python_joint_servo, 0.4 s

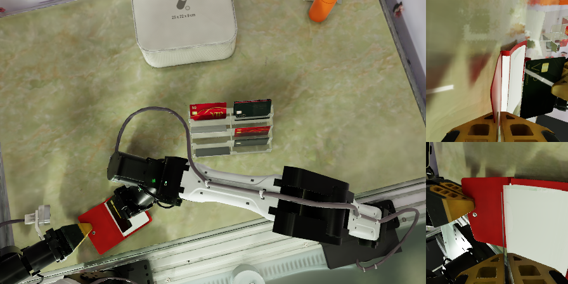R joints 64 130 93 -17 -32 56, 160 227 64, -26 69 -68, 22 -64 -74, 1. L joints 61 113 38 -68 41 64, 138 332 31, 30 -83 -47, 16 -44 88, 1. Camera 144 17 808, 16 -4 -99, -23 -97 0
right.servo_j([1.123, 2.262, 1.631, -0.300, -0.554, 0.971])
right.gripper.move(0.001)
left.servo_j([1.059, 1.969, 0.671, -1.179, 0.717, 1.110])
left.gripper.move(0.001)

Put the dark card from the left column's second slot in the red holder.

right.servo_j([1.126, 2.276, 1.617, -0.278, -0.543, 0.972])
right.gripper.move(0.000)
left.gripper.move(0.000)
